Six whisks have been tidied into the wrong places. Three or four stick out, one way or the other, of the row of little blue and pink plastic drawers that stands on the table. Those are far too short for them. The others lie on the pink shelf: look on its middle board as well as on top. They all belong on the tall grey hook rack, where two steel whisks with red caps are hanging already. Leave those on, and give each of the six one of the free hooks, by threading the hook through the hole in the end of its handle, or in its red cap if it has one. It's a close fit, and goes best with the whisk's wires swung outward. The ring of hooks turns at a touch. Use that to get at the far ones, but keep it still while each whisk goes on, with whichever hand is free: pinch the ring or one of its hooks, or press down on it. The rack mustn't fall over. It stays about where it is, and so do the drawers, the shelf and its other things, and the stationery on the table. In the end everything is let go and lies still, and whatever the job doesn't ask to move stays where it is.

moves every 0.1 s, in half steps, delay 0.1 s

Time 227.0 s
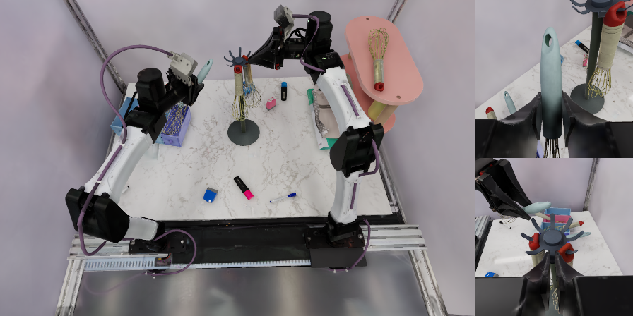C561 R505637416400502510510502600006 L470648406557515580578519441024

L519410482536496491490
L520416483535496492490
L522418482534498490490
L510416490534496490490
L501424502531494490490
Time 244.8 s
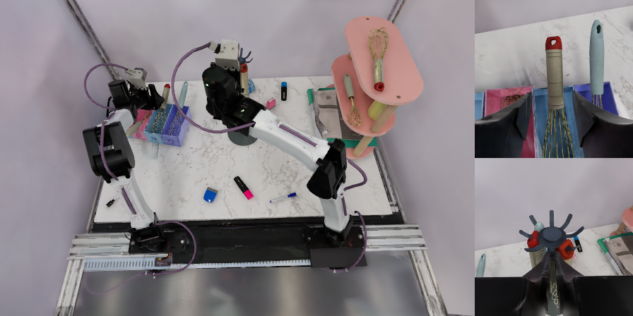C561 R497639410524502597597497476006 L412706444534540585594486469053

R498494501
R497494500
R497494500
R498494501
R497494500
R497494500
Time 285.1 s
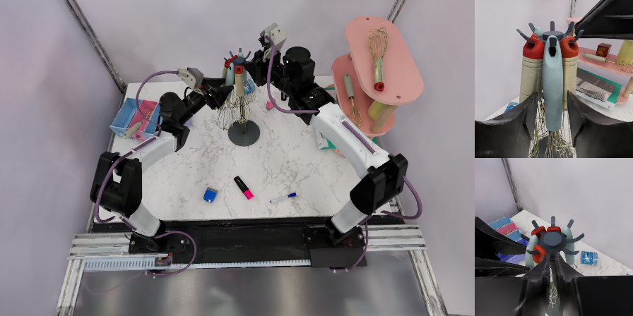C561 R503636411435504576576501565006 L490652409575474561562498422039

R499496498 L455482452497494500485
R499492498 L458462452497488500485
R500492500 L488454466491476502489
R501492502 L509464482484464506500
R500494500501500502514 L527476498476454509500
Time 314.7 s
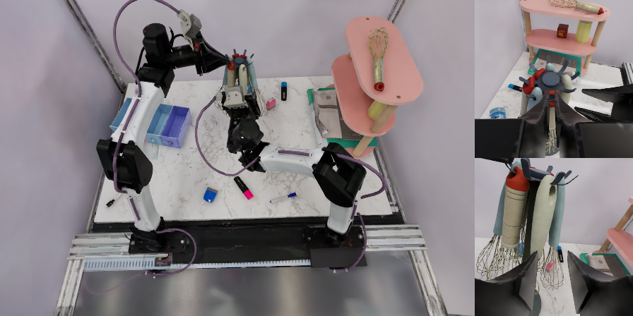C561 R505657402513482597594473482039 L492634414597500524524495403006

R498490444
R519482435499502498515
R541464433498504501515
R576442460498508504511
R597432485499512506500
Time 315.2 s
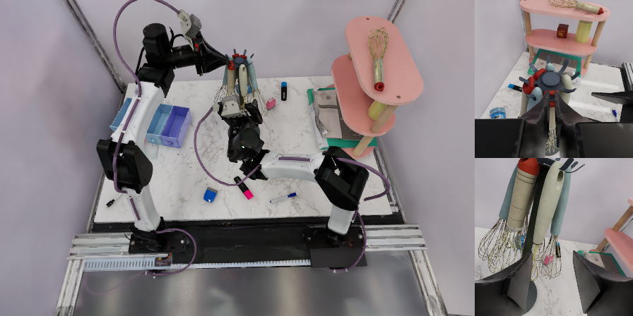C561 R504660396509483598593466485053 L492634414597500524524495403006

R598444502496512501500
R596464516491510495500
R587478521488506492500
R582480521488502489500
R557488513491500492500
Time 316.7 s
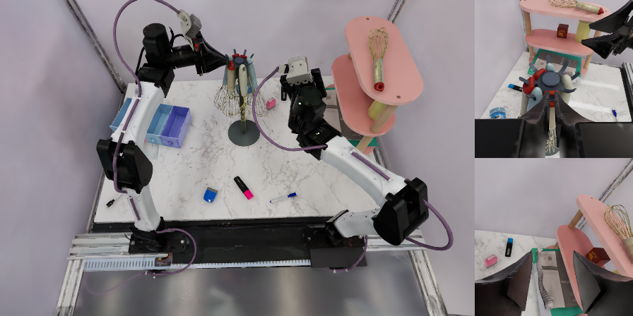C561 R552643404520494598588458479053 L492634414597500524524495403006

R577458496490498510500
R566458492495502509500
R564456486495500512500
R561462483493498514500
R578460485491500515500
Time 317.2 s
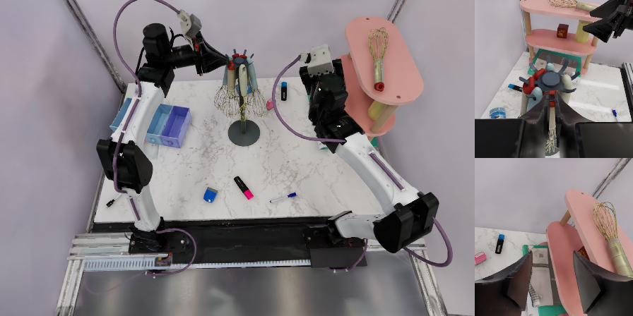C561 R564639405521500598589459481053 L492634414597500524524495403006

R567460484496502514500
R559458477496500514500
R558462476494500515500
R576458476493502516500
R563460476496504514500
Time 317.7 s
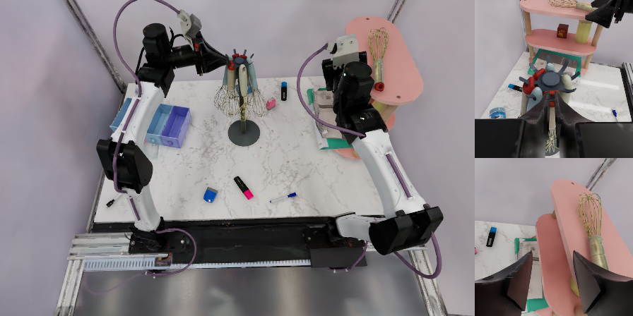C561 R577637405522508597591461483053 L492634414597500524524495403006

R551464476496502514500
R539474478495500512500
R545472479495502512500
R550472482496506511500
R535478486496504508500
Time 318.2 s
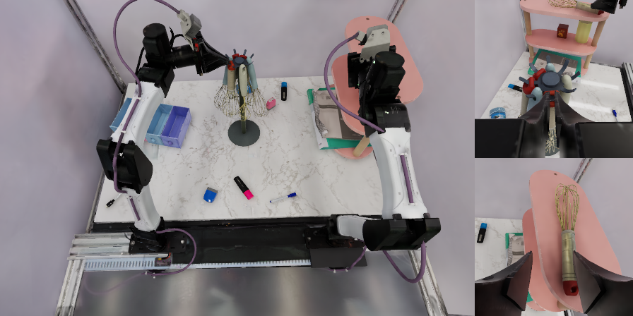C561 R592632402525515596592466481053 L492634414597500524524495403006

R520482489498502507500
R512488490501502507500
R508490491502502506500
R510492490505504506500
R510494490504504505500
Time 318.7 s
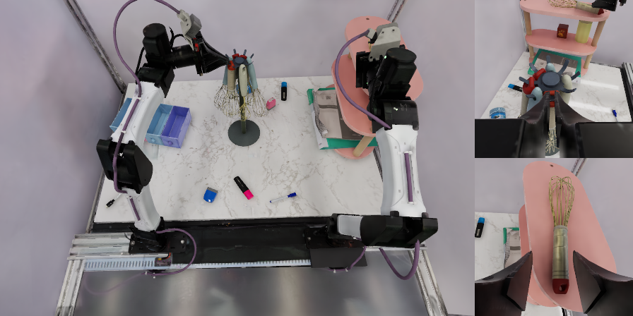C561 R596634401525520595593467483053 L492634414597500524524495403006

R511500488504504505500
R511502488505504503500
R510498490505506503500
R507486489508506504500
R505472491513506503500
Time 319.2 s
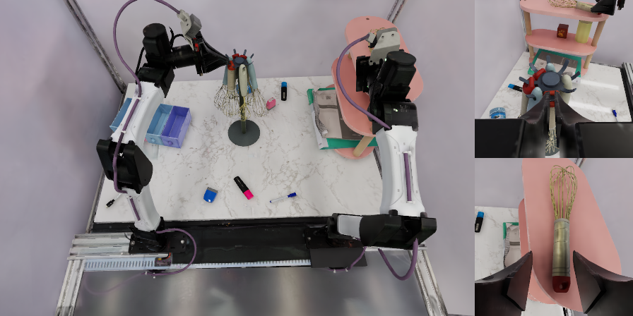C561 R597638401524523594593468484053 L492634414597500524524495403006

R505472491513506503500
R505472491513506503500
R505472491513506503500
R505472491511504501500
R505480493508504501500
R504490499
R506500501
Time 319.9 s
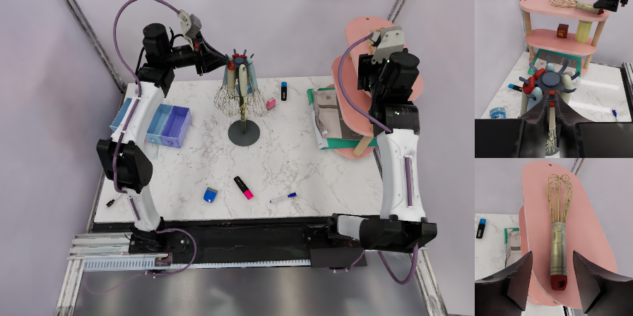C561 R597634400524518595593470482053 L492634414597500524524495403006

R504506502
R504506502
R504506502
R501506502
R501506502
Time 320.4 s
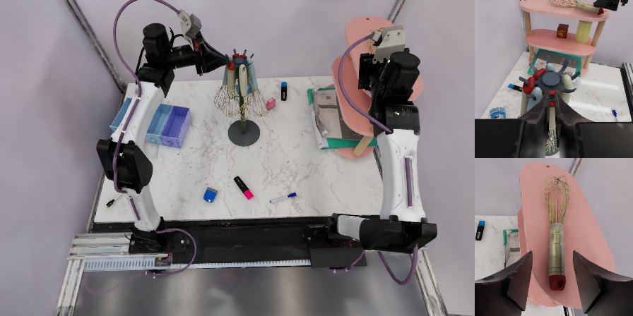C561 R597633400526517595593470480053 L492634414597500524524495403006

R500506503
R500506503
R500506503
R498504501
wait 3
R505510503497500500500
R512520508494500499500
R519528513492502499500
R520532515490502500500
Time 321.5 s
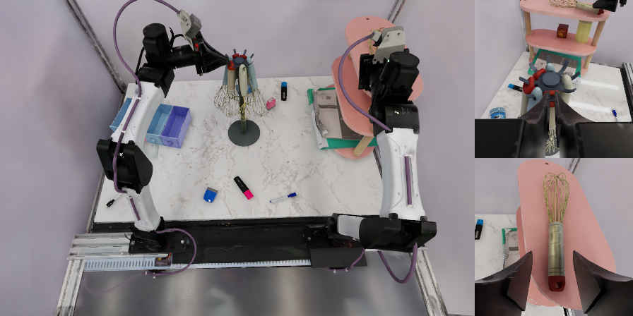C561 R598635400527519594593470480053 L492634414597500524524495403006

R512522511493500501500
R509520508
R507516505494498499500
R506518508494498499500
R501508507
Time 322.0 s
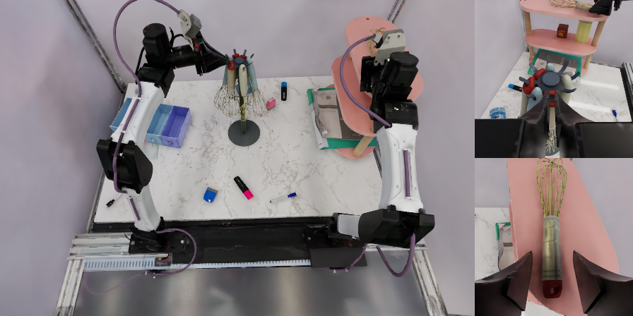C561 R602640402530523593593469478053 L492634414597500524524495403006

R502508506
R504508505497498500500
R505512506496498501500
R504512507
R502508506
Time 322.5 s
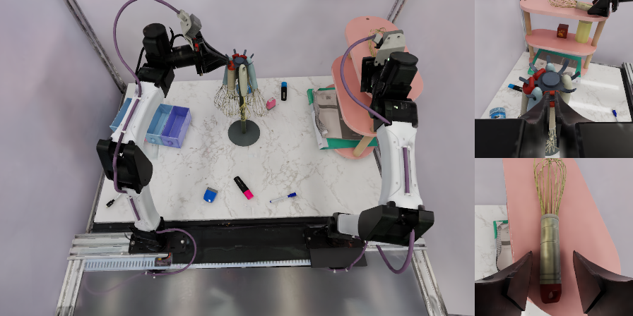C561 R603643403531526592592469478053 L492634414597500524524495403006

hold
R497502503
R494502502
R494502502
R496502501
R496502501
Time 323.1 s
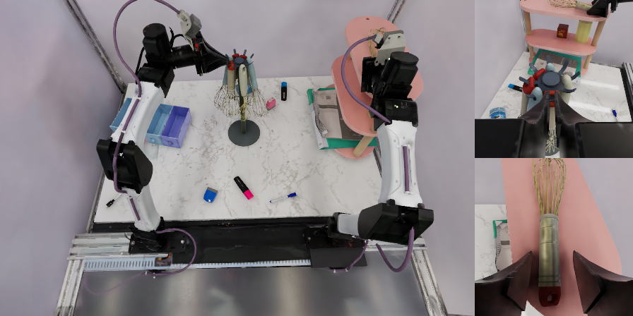C561 R604643403530526592593469478053 L492634414597500524524495403006

hold
hold
R500508500
R500512500
R502512499497500500479
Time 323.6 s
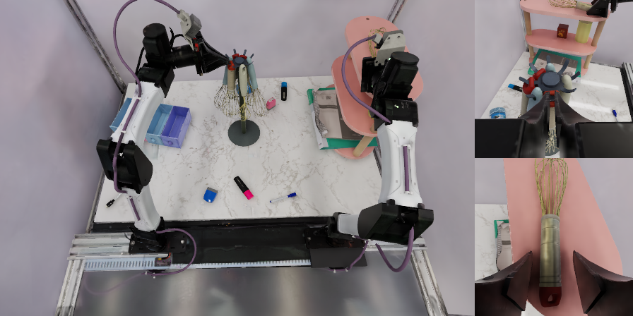C561 R604643403529526592593469479053 L492634414597500524524495403006

R502512499497500500479
R502510496497502500485
R502508496
R502506496
R502506496
R502506496
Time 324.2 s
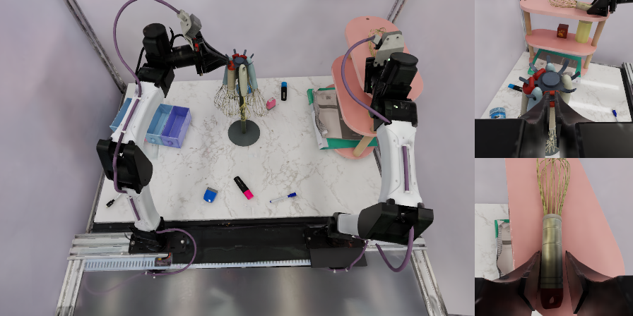C561 R603644404529526592593469480033 L492634414597500524524495403006

R502506496497502500494
R502506496497502500494
R502506496497502500495
R502506496
R502504496
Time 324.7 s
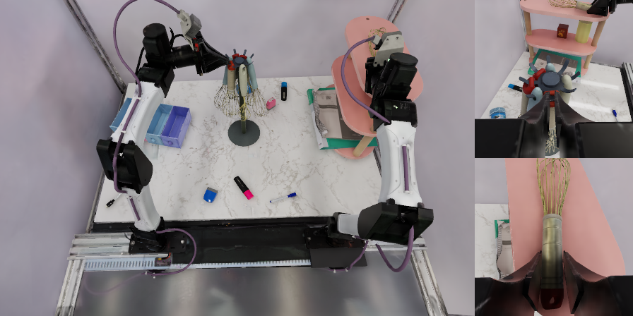C561 R603644404529526592593469480028 L492634414597500524524495403006

R502504496
R500504497497500500494
R500504497497500500494
R500504497
R500504497
R500504497
R500504497498500501475
R500504497
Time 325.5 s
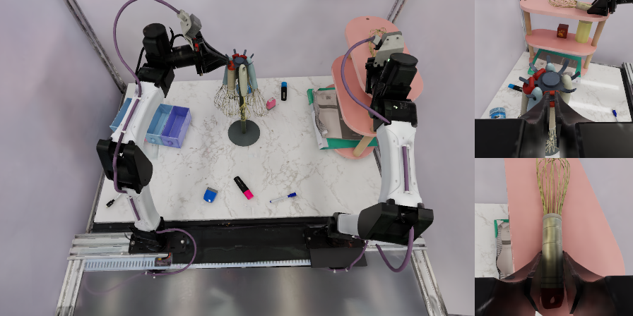C561 R603644404529526592593469480026 L492634414597500524524495403006

R500504497
R500504497
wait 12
R498484501 L500496500
R497464500 L500492500
R477450485501490494490 L500492500
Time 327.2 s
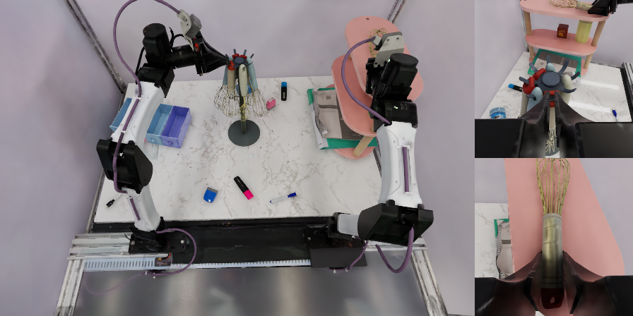C561 R604644403529527592593469480026 L492634414597500524524495403006

R459436472505480488490 L500492500
R434442458509466482490 L500492500500500500510
R414440446513456479490 L500492500500500500510
R419444458516458482490 L500490500502500499508
R415452466517454480490 L485468494513498497500
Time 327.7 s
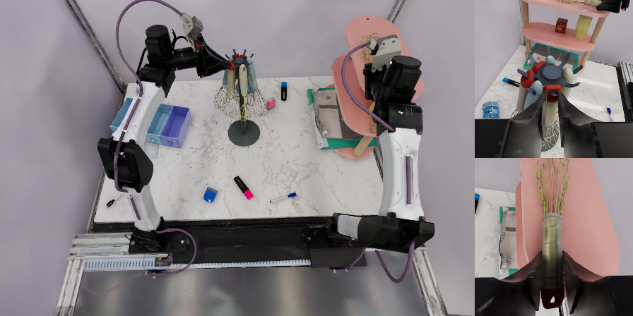C561 R598643395521532593593464491026 L492638414597504524524488404015

R416462474516450479490 L471460490515494496500
R429462486517458483490 L471460490515494496500
R419470481514452483490 L462458485516492497500
R413476479512448483490 L457444476520490496500
R427468487516458484490 L464436472522492495500
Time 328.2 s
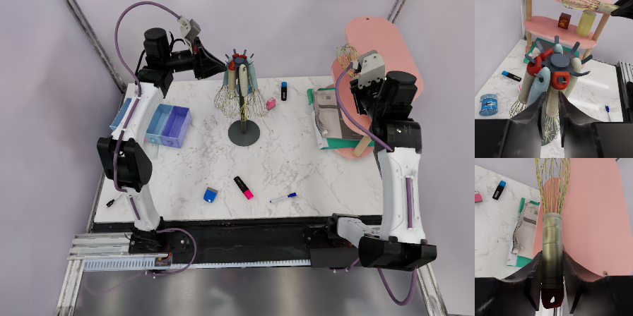C561 R587646388502535594589457514026 L488641416596505526526484405016

R430458485521458485490 L473436445523498499539
R435454487524460485490 L485440419522506505539
R433456485523458487490 L491452401520510509528
R426458483523456487490 L513458396522516511500
R426460483524454485490 L534468397520522512500
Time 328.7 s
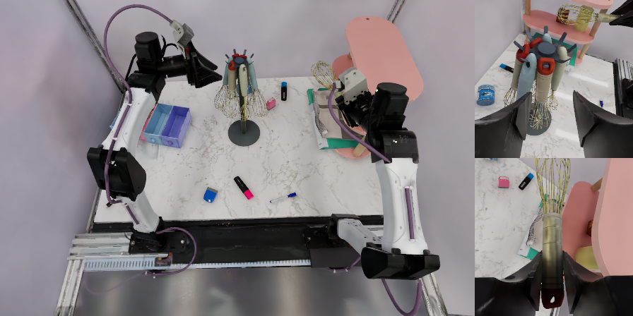C561 R577651382485540590581452535026 L484640407596509527529483406054

R428464482525454487490 L551480401517526512500
R429468480525454487490 L564490408515528511500
R429468480524454488490 L565486415517528512500
R428468482524454488490 L566478422520526509500
R429470480524454488490 L565470428526524510500
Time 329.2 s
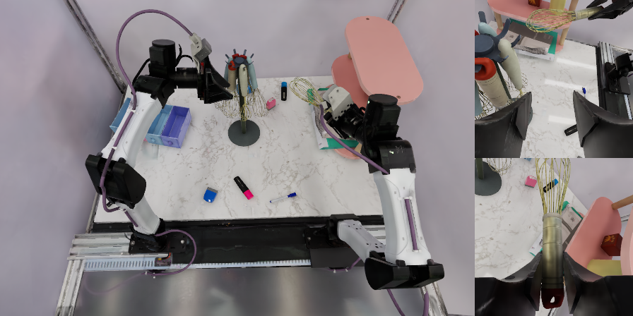C561 R567657376467544584567448553026 L495644392598518512515482403054

R429476480525454490490 L566474435526522510500
R432478478524454491490 L567480442525522511500
R432478478524454491490 L566490445522522511500
R432478478523454494490 L565498447520522512500
R431480479523454494490 L561500445520520512500
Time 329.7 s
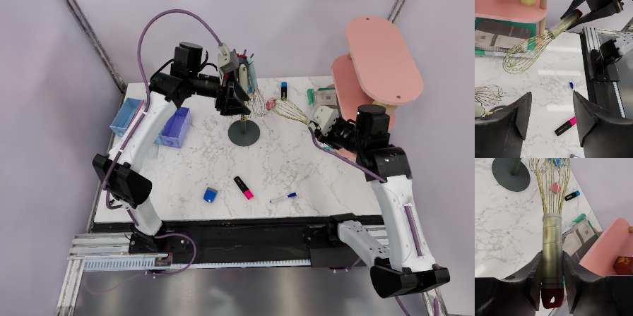C561 R557664369453548574549445568026 L508646378596528496500485401054

R432482478522454495490 L560496440520522512500
R431478476520452496490 L557494437522522511500
R434478477520452496490 L554496437520522512500
R434474474520452499490 L554502440520520512500
R436470475520454499490 L550502448519518510500
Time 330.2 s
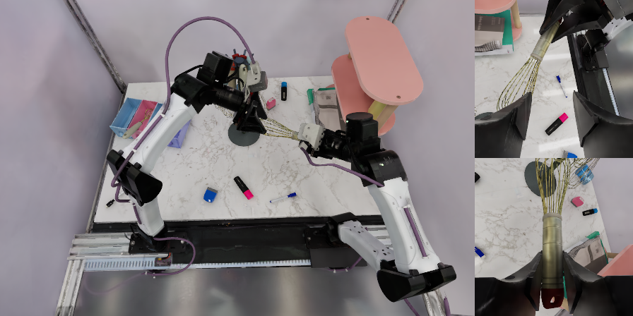C561 R549670362440553560529445578026 L520652364590540482487486402054

R440464477520458502490 L547502456518516509500
R445462483521462503490 L540496467517514504500
R456456494521472506490 L528484484517508499500
R456446497522474508490 L516474497516504494500
R455440496523474509490 L509466505517502489500
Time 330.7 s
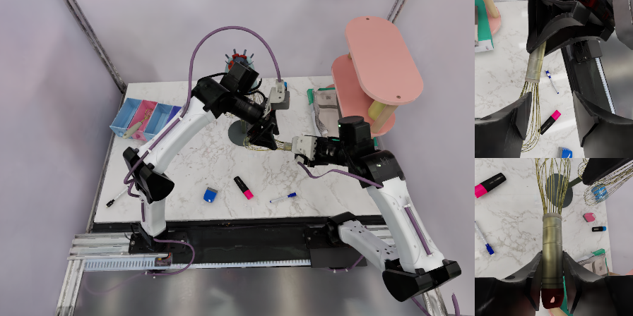C561 R543673357433556548513445582026 L527658355582551475480484403054

R451432494525472511490 L509460508517502486500
R453428497525472511490 L511462507516504484500
R456424500526474512490 L511460507516504484500
R457418502527476514490 L511462507516504484500
R457418502527476514490 L509468505513502487500
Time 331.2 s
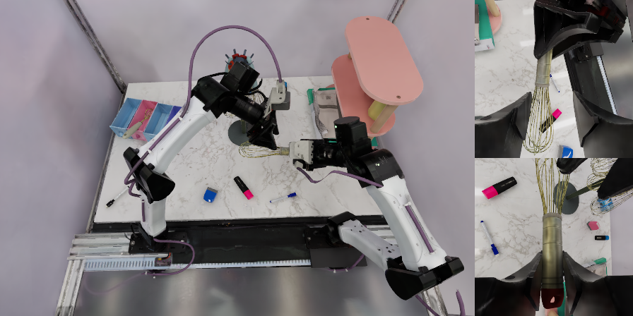C561 R540673354430558542505445584026 L527657355582551475480485403054

R456418500527476514490 L507478502510502490500
R460422505527480514490 L504484499505502493500
R464426506524482514490 L502486496503502495500
R468428508524486514490 L499490493
R471428511524488514490 L496490493
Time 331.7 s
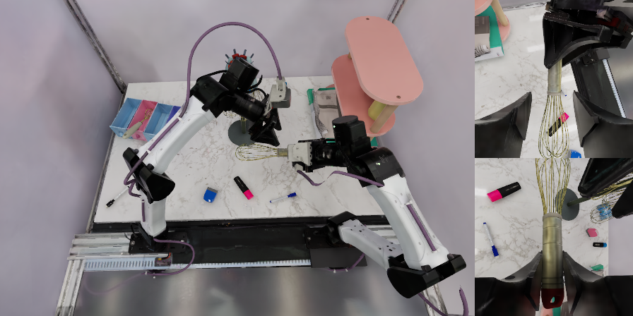C561 R538671353428558538499444583026 L529655357584549478479492403054

R471430511524488516490 L496492493
R473430512526488515490 L496496493
R473434512523490515490 L498500494
R479448512520492512490 L499504496
R485466513515496509490 L500506497
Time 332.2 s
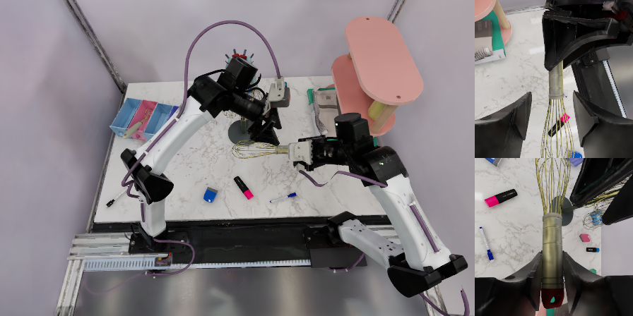C561 R536666352424553538498440580026 L528653357585547478478494403054

R492482512509500505490 L500508497
R498492510 L499508498
R499498506 L500508500
R503504503 L500504500
R503506500
